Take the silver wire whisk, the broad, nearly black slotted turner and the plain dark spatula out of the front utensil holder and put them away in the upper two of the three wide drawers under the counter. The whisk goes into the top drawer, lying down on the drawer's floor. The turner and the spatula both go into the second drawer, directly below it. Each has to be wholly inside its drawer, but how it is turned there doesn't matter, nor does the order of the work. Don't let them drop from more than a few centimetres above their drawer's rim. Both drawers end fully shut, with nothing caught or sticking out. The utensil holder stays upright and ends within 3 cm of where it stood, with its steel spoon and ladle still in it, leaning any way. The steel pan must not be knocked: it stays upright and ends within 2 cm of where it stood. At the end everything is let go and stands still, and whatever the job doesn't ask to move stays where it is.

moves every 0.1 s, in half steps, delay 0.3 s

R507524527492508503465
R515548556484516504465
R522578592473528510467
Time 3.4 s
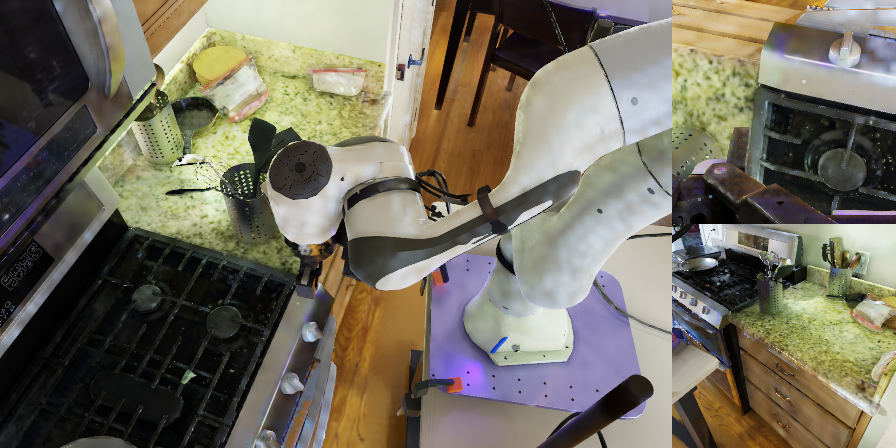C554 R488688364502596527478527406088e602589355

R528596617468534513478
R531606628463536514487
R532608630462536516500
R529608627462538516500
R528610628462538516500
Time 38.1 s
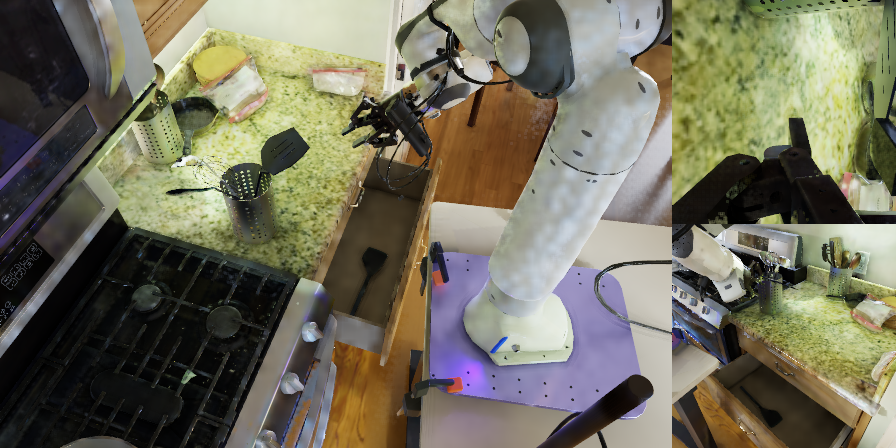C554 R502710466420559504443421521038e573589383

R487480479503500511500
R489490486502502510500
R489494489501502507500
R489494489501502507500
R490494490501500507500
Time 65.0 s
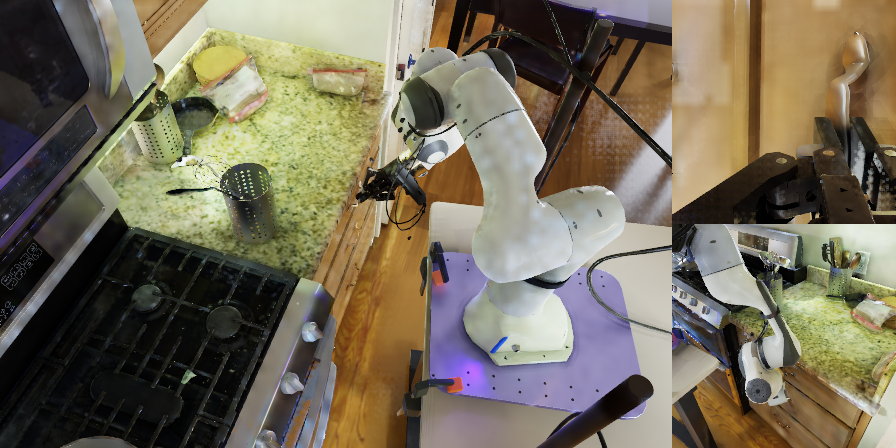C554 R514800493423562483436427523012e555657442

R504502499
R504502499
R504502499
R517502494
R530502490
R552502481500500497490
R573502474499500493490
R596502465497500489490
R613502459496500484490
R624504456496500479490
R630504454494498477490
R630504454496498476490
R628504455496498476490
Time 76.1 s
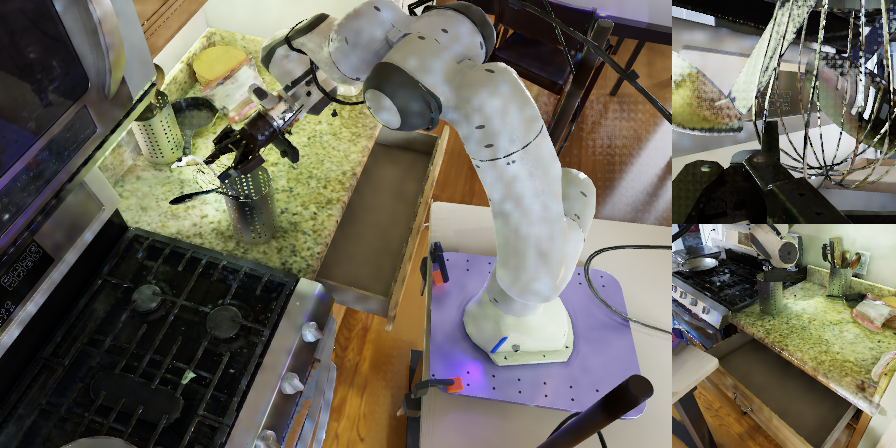C554 R427712439426533442560493420063e530615402

R496508504
R500506506
R503504506
R503504503
R503504503
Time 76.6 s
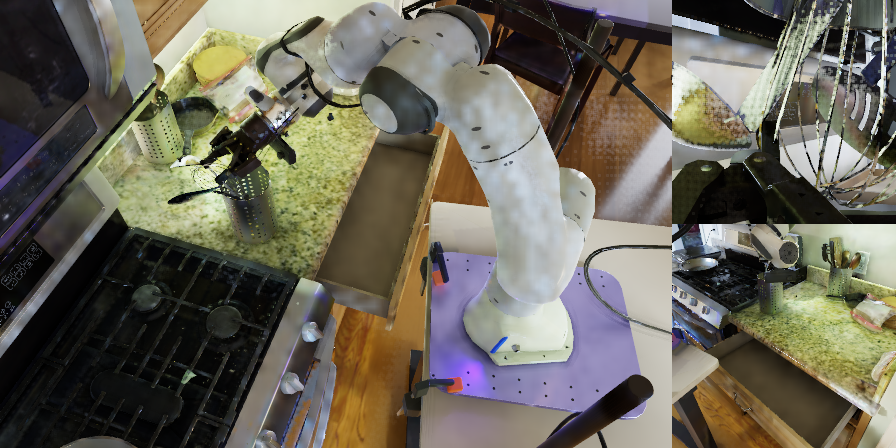C554 R424715440426535443559494420063e529617402

hold
hold
hold
hold
hold
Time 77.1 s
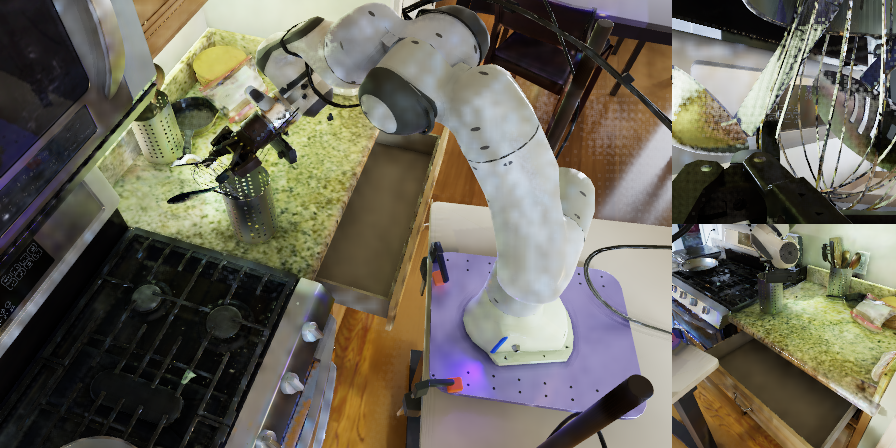C554 R425715441426536443559494419063e528617402

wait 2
R501498499500500500460
R501498499500500500460
R500498497500500500460
R500498497501500501460
R500496497501498501460
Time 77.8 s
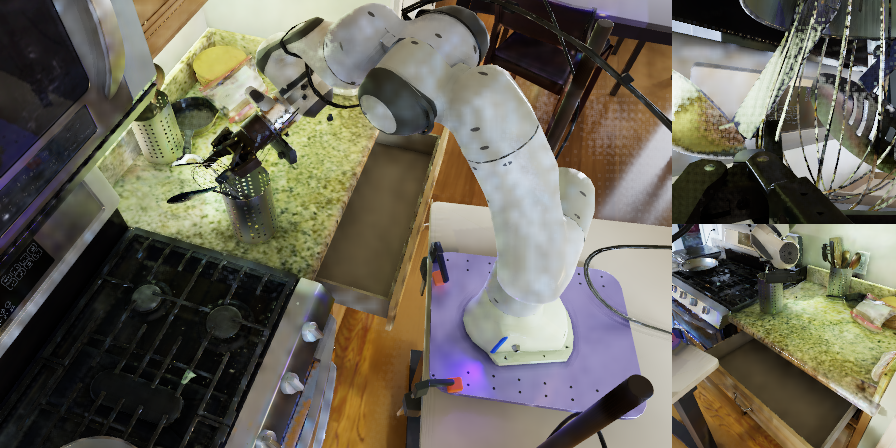C554 R425716441426536443559493419056e528617402

R500496497501498501460
R501496499
R501496499
R501496499
R501496499
R509480506497500506490
R516462513493500510490
R527440521487500516490
R536420529483502523490
R548404536479502527490
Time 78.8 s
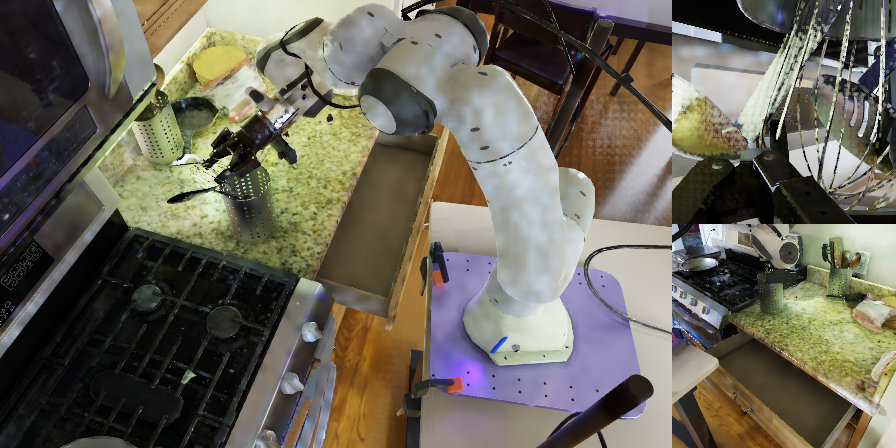C554 R425715441426536443559493419056e529617402

R557398536476502530490
R570392538472504534490
R578390537469504540490
R587388537466504543490
R592386537464506546490
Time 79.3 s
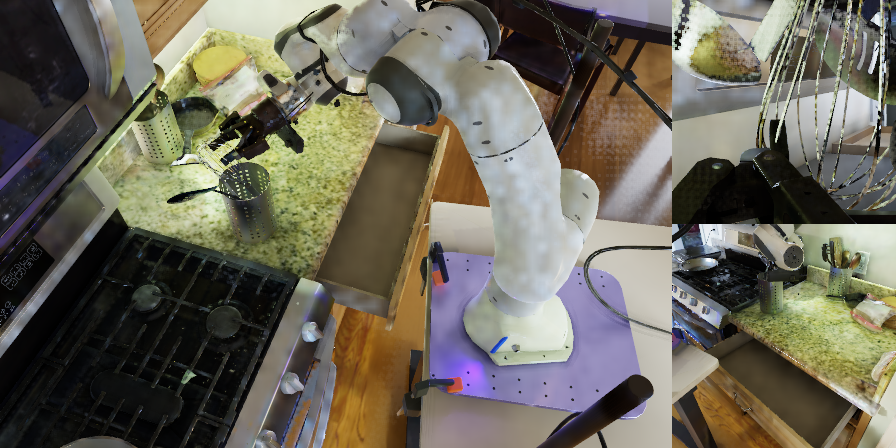C554 R431702448422520441559492419056e533616407

R594386539462506547490
R595386540462506550490
R597388544462506550490
R598392551461506551490
R594402556461504548490
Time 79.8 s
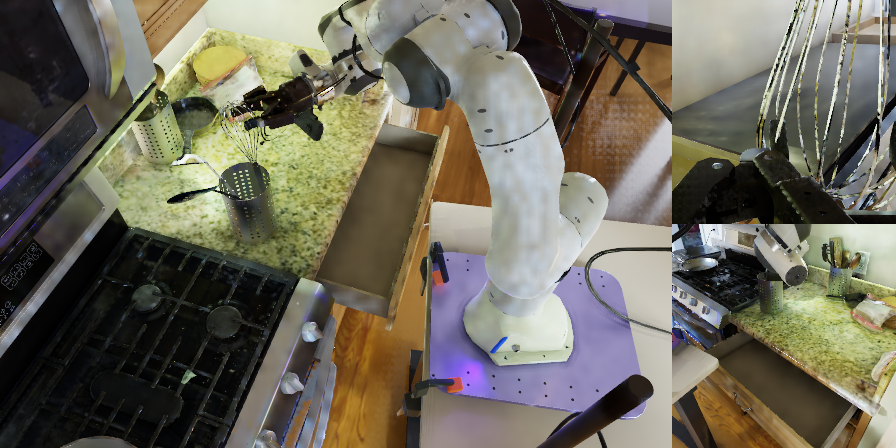C554 R446684457419489443558490419056e541616414

R591408559461504546490
R577424550466502537490
R564436540472500531490
R544454524480498523490
R528466511485496516490
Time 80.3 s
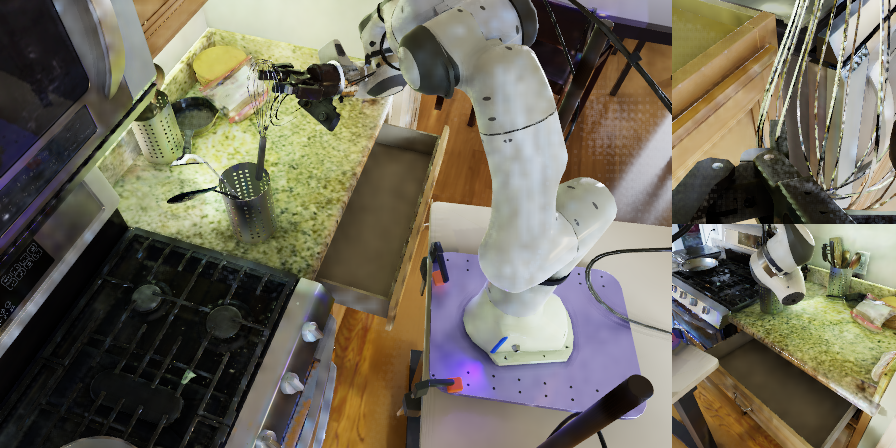C554 R461669467423460451557490418056e547618420

R518476504489496511490
R514480503492496509490
R514480503492496509490
R516482504493496507490
R516486504494498506490
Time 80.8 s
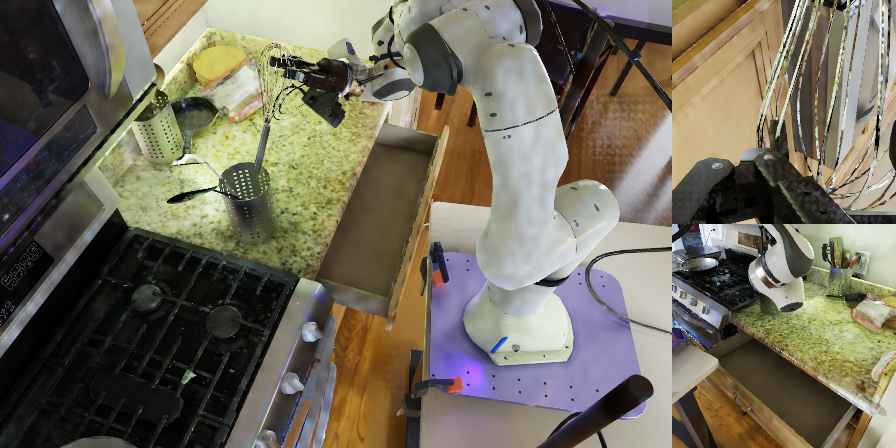C554 R465664470426450455557489419056e550619423

R510492504
R506496503
hold
hold
hold
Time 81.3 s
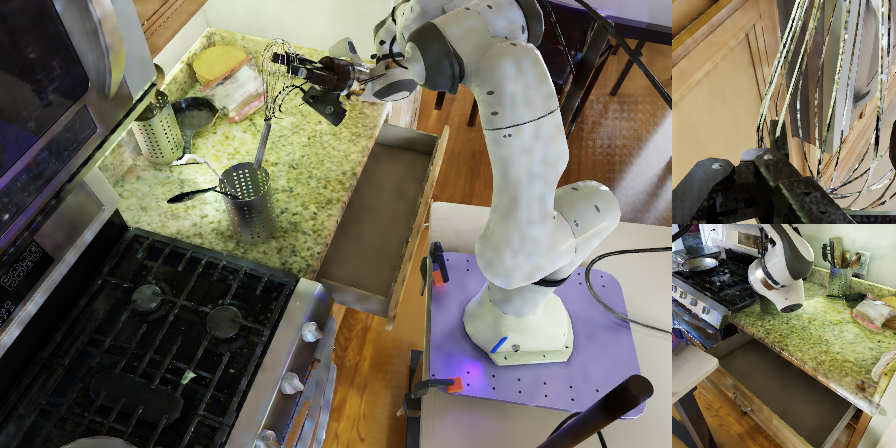C554 R468662471428446456558488420056e551620424

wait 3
R506502506490504487490
R513504513480506475490
R520506522467512459490
R529502528460518447490
R534496525456522440490
R538490521454522438490
